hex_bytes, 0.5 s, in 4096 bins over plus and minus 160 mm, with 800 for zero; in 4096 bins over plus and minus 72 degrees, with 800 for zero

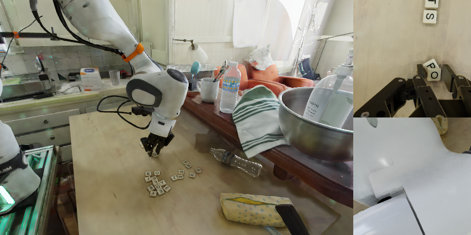R -85 451 582, -26 95 17, 81 12 58, 32. Camera 472, 1 45 89, 100 -1 0

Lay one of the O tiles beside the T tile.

800807808800800800A31
